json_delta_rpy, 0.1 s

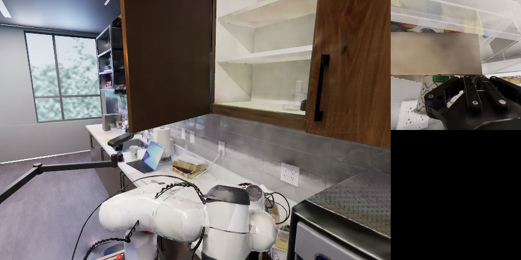R 614 94 141, 54 54 -65, -70 71 0, 6. Camera -175 -700 786, 48 85 -21, 87 -49 0

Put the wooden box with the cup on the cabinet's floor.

{"arm": {"position": {"x": -0.7, "y": 0.2, "z": 11.0}, "grip": 0.00}}
